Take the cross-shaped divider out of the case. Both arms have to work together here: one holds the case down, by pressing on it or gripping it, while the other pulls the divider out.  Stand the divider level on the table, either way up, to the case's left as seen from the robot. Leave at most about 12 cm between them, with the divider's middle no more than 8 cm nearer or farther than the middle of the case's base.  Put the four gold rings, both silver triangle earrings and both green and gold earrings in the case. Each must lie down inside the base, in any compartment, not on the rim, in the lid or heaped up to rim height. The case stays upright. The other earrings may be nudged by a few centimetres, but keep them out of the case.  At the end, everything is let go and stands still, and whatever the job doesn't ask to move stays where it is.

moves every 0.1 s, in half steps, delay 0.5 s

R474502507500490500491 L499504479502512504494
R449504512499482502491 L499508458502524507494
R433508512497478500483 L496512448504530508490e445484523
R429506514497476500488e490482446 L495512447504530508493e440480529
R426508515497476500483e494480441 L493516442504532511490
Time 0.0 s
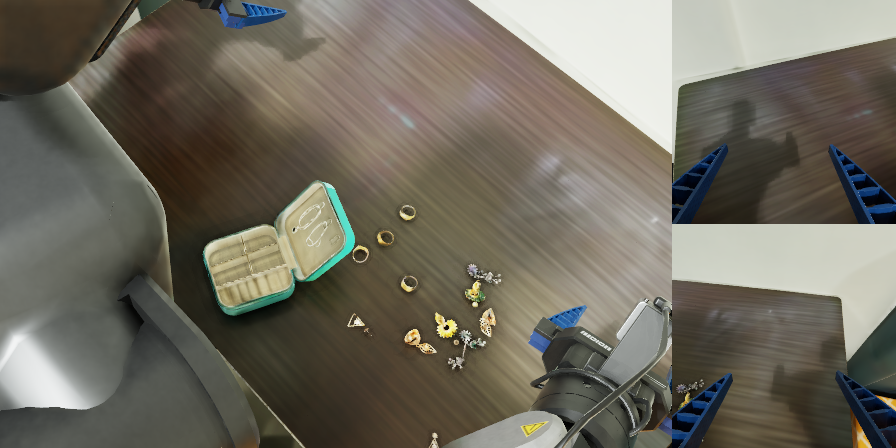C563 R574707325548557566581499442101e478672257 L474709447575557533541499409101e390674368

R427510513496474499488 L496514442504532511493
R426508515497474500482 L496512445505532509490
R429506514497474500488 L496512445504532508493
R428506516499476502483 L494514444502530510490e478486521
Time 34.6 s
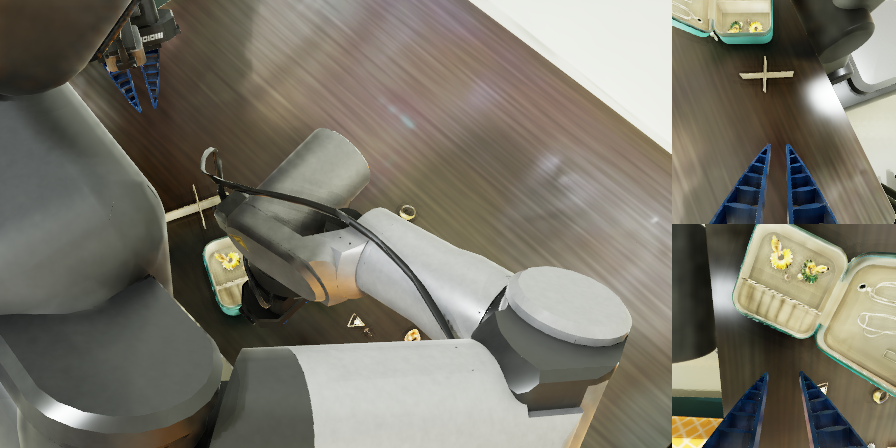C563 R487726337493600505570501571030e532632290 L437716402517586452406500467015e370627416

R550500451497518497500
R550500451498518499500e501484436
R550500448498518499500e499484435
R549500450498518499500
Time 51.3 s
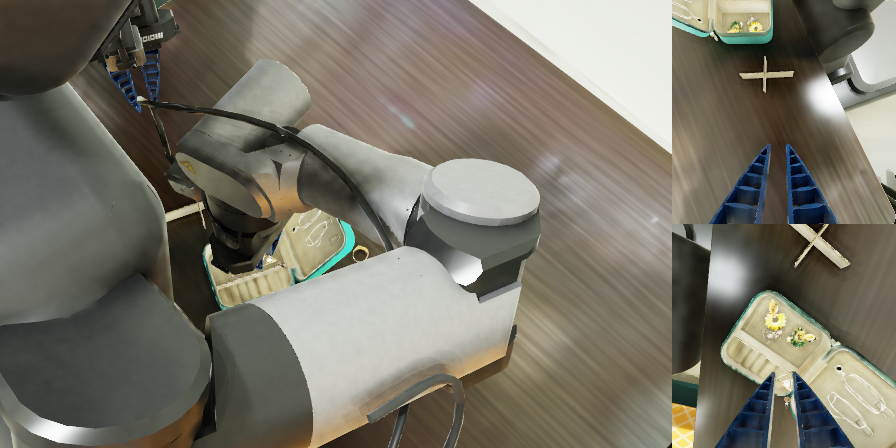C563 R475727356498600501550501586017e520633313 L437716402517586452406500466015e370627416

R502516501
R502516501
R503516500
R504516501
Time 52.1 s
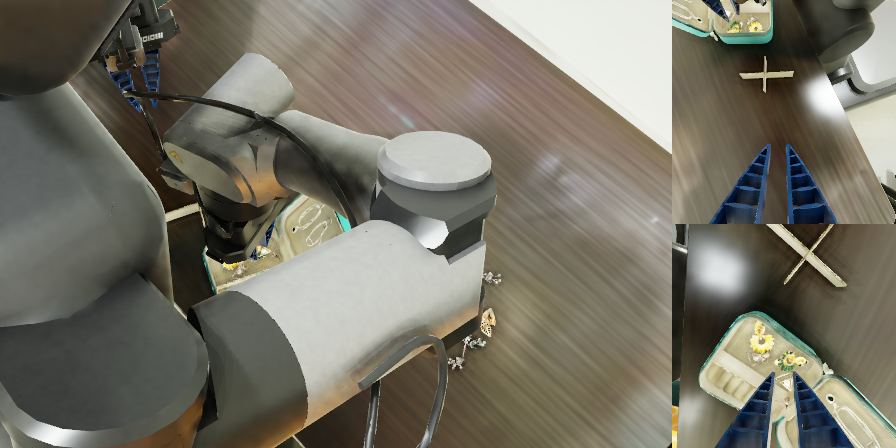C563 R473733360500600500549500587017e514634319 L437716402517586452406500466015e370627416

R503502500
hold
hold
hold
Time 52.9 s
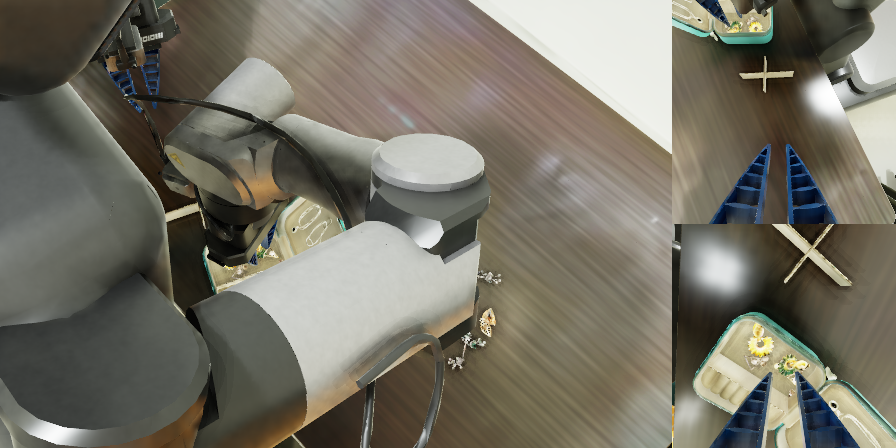C563 R473735360500600500549500587022e514635319 L437716402517586452406500466015e370627416

R508454484503506503500
R518468463505512504500
R526484446503516503500
R525494441502516504500
R536500444502516504500
R545500454502518504500
R555500470503520505500
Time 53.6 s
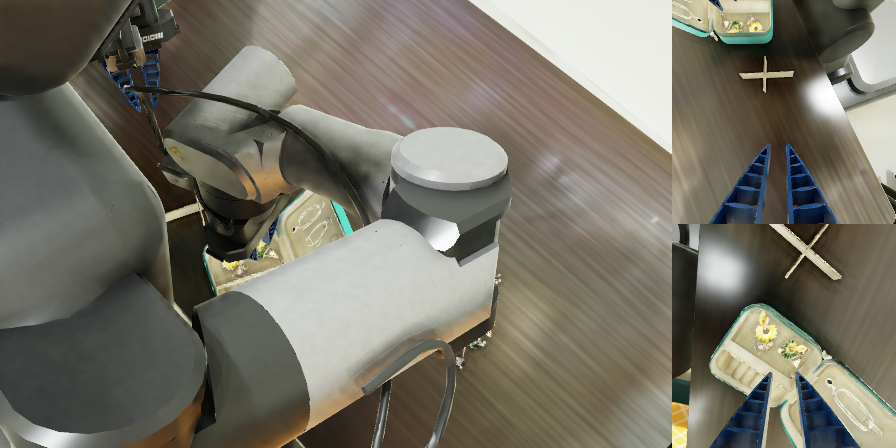C563 R475728357500600500551500586022e518631317 L437716402517586452406500466015e370627416

R562500484503522505500
R565498499505522504509
R565498509505520504509
R565498515505520504505
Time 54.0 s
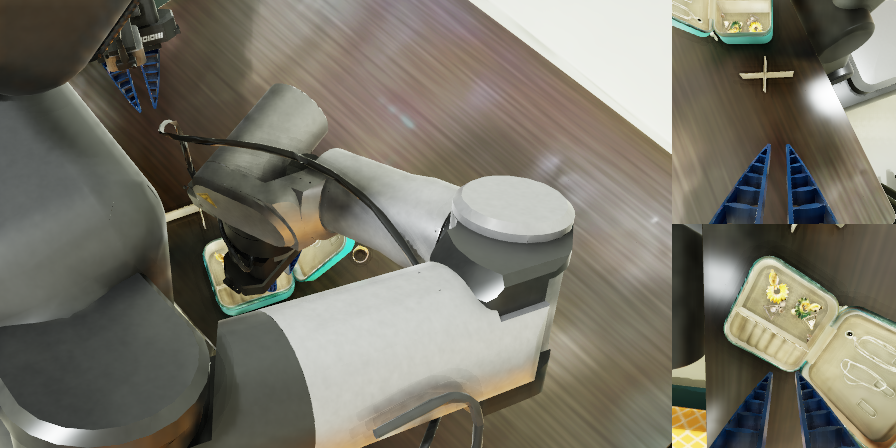C563 R482727347498600503561499579022e527629306 L437716402517586452406500466015e370627416

R566498517503520503500
R566498517503518503500
R564498519505518504500
R540500512503512503500e504506483
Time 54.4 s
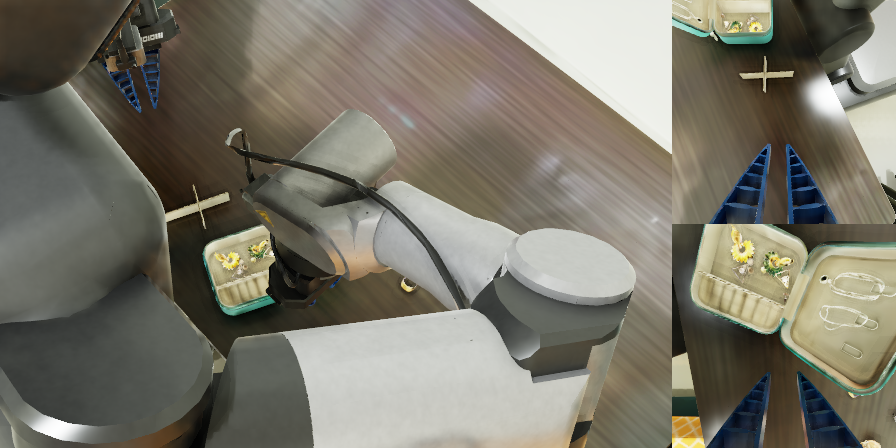C563 R494727344495600506572499570028e533627296 L437716402517586452406500466015e370627416

R535502511502510501500e500510487
R534504512503512503500
R537502512503514503500
R523500506502508501500
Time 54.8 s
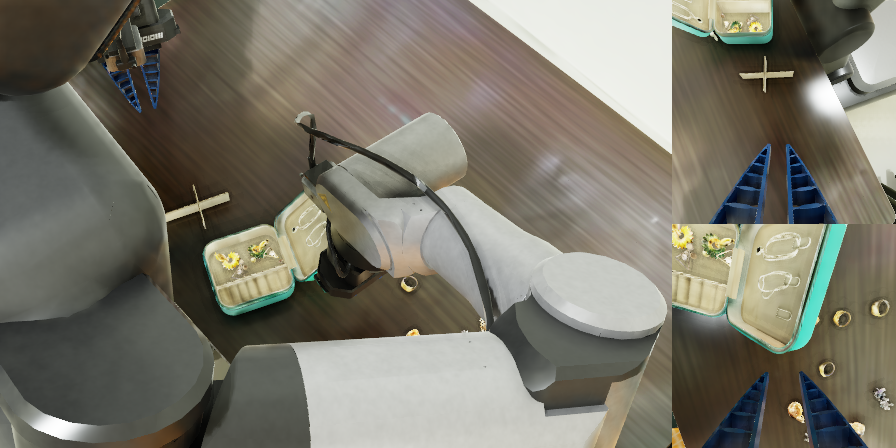C563 R507727347494599509580500560030e535625291 L437716402517586452406500466015e370627416

R516506508
R511512509502504501500
R508514506
R506512505
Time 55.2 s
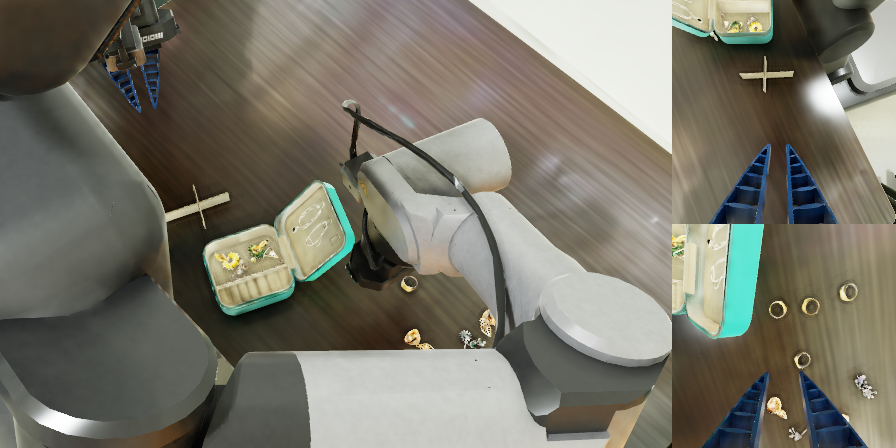C563 R515727350494599511585500553030e535625288 L437716402517586452406500466015e370627416

R505510507
R503508505
R505508504502502501500
R505510504
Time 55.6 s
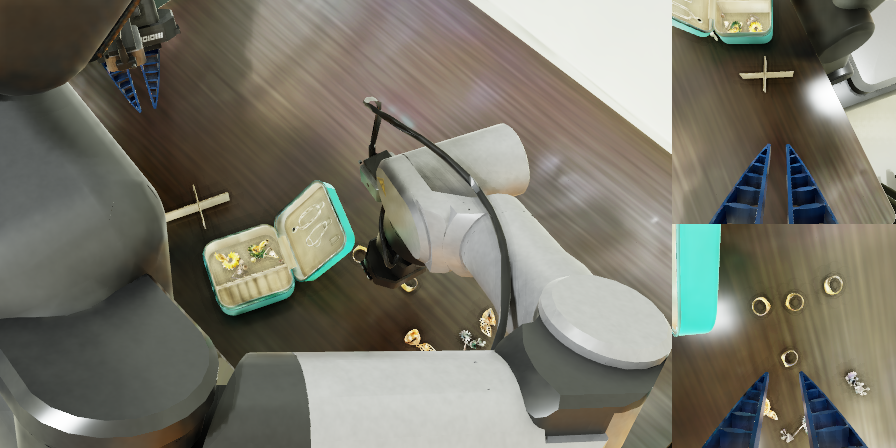C563 R519729351494599511586499551030e535626288 L437716402517586452406500466015e370627416

R502506504
hold
hold
hold
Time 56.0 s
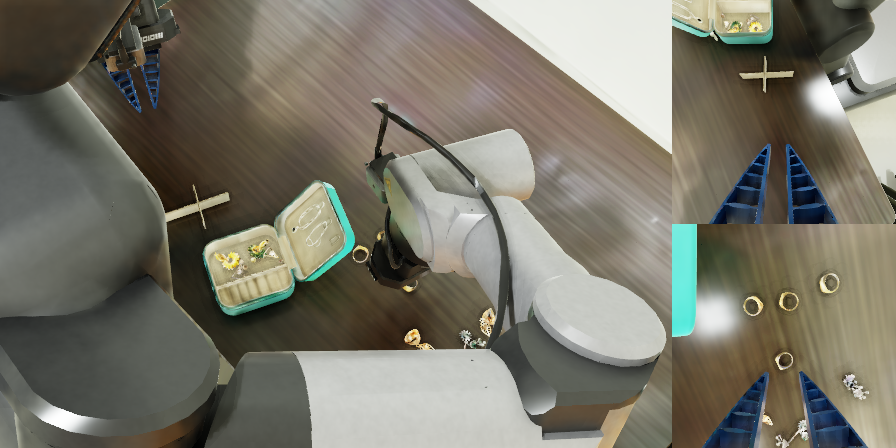C563 R520731351494599512587499550030e534627289 L437716402517586452406500466015e370627416

R493512505
R491526508500502503500
R493530505
R496530502
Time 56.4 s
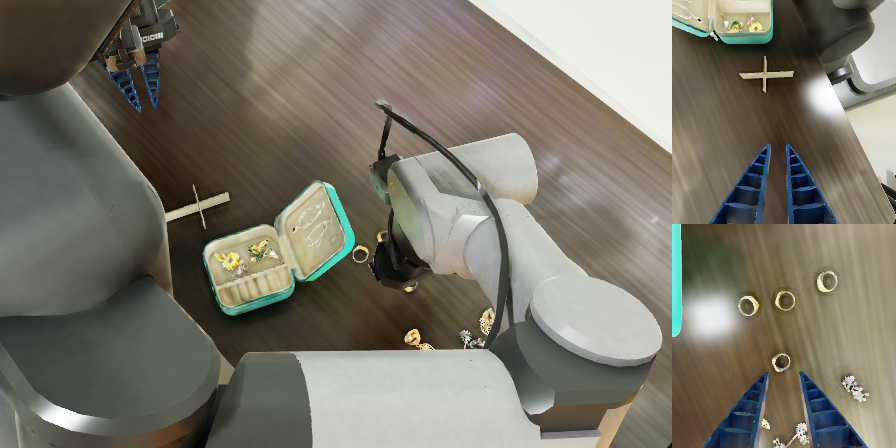C563 R521732352494599512587500550030e534628289 L437716402517586452406500466015e370627416

R497522500
R498514499
R500506500498500499495
R498504499500500500495
R500502497500500500490
